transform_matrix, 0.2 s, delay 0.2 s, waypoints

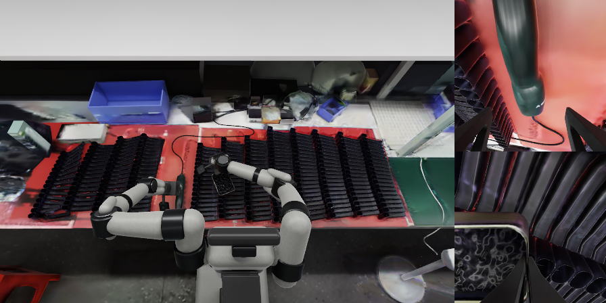R 447 94 87, -1 0 -100, 92 40 -1, 3. L 339 320 100, 31 -20 -93, 7 98 -19, 67. Camera -124 41 1289, 50 1 -86, 2 -100 1
right matrix: -0.403 0.915 -0.012 0.447 0.915 0.403 0.004 0.094 0.008 -0.010 -1.000 0.087; gripper: 0.003
left matrix: -0.948 0.066 0.310 0.339 0.002 0.979 -0.202 0.320 -0.317 -0.191 -0.929 0.100; gripper: 0.067

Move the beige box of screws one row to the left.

right matrix: -0.400 0.917 -0.002 0.445 0.917 0.400 0.004 0.094 0.004 0.000 -1.000 0.083; gripper: 0.000
left matrix: -0.948 0.067 0.310 0.339 0.003 0.979 -0.204 0.320 -0.317 -0.192 -0.929 0.101; gripper: 0.068
